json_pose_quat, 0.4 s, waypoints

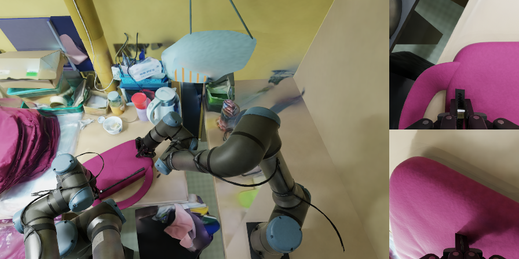R 401 201 67, -17 60 -78, -62 -68 -39, 0. L 208 364 83, 0 0 -100, 84 54 0, 10. Camera -119 -44 1094, 55 -3 -84, -2 -100 3
{"right": {"position": [0.401, 0.201, 0.067], "rotation": [0.276, -0.899, 0.286, 0.184], "gripper": 0.000}, "left": {"position": [0.208, 0.364, 0.083], "rotation": [0.001, 0.481, 0.877, 0.001], "gripper": 0.010}}

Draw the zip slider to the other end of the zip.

{"right": {"rotation": [0.276, -0.899, 0.285, 0.184]}, "left": {"position": [0.203, 0.372, 0.082], "rotation": [0.001, 0.482, 0.876, 0.000], "gripper": 0.000}}
